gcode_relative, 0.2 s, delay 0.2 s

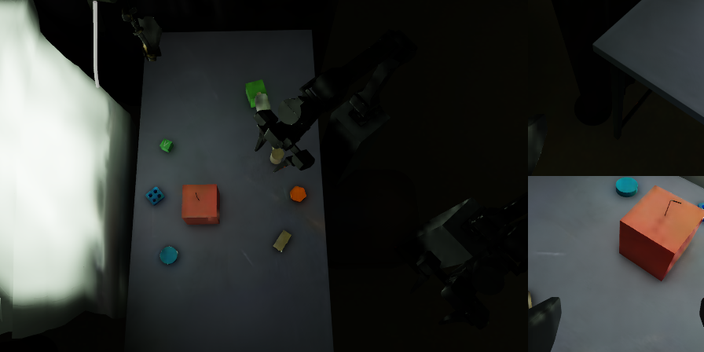R 401 -266 255, 74 -2 -67, -2 -100 0, 71. L 356 253 270, 76 1 -65, 1 -100 0, 86. Camera 656 16 1297, -20 -23 -95, -76 65 0

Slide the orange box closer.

T1 G91 G1 X43.8 Y-20.3 Z-22.9 A0.3 B1.8 C-2.1 S60.0
